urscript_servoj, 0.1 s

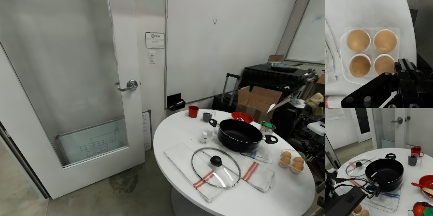R joints -21 45 -17 -151 -40 199 -94, 282 -173 91, 1 -1 -100, -99 -15 -1, 0. Camera 346 692 602, 71 -52 -47, -58 -81 2
servoj([-0.3743, 0.7771, -0.2946, -2.6400, -0.6983, 3.4803, -1.6365])
rq_move(254)

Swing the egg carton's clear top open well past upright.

servoj([-0.4531, 0.6722, -0.2207, -2.6493, -0.7469, 3.3616, -1.6187])
rq_move(255)
